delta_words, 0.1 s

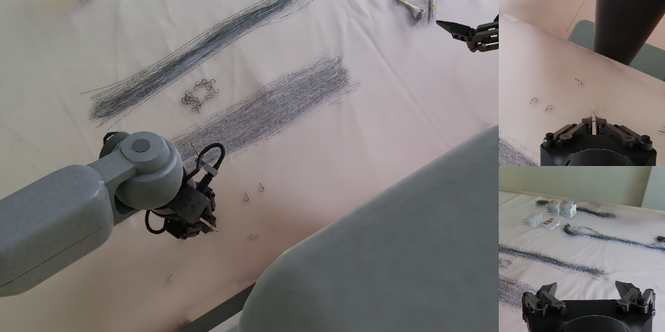R 307 865 401, -65 58 50, 60 -1 80, 89. L -64 1057 80, 28 94 -18, -55 0 -84, 7. Camera 1091, 0 98 17, 100 0 0

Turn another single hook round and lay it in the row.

L right 2 near 3 ccw 10 close 3
